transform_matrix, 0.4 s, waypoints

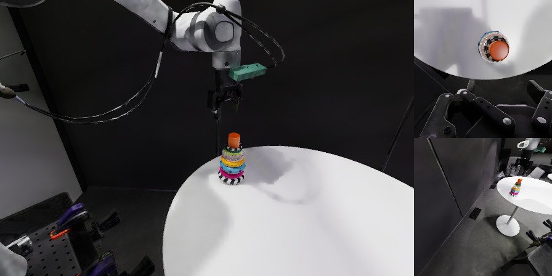R 699 -45 250, 2 -3 -100, -100 4 -2, 88. Camera 186 -487 528, 60 64 -48, 72 -69 -1
matrix: -0.044 -0.999 0.019 0.699 -0.999 0.044 -0.027 -0.045 0.026 -0.020 -0.999 0.250; gripper: 0.088

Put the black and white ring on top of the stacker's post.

matrix: -0.048 -0.999 -0.004 0.699 -0.999 0.048 0.004 -0.042 -0.004 0.004 -1.000 0.252; gripper: 0.087
